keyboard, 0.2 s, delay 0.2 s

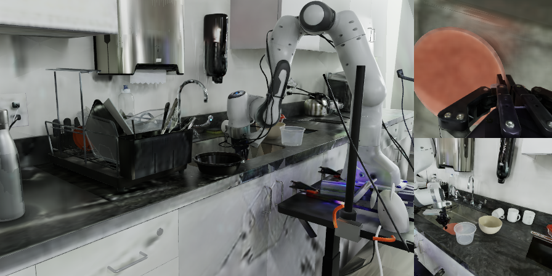R 155 434 1457, 11 97 21, -45 23 -86, 4. Camera 353, 0 20 98, 100 -1 0

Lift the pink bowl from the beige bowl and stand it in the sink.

> x1
